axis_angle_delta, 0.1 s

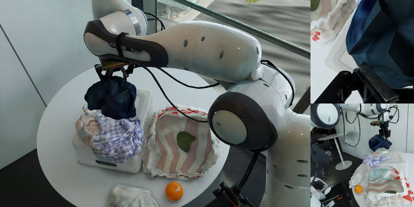R 679 137 360, -2 2 -100, 15 99 2, 57. Camera 60 336 969, 56 -33 -76, -51 -86 0

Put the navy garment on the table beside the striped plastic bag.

position: -5.7 -3.7 -0.1; rotation: -0.19 -0.09 -0.98 7.7; gripper: 2.3
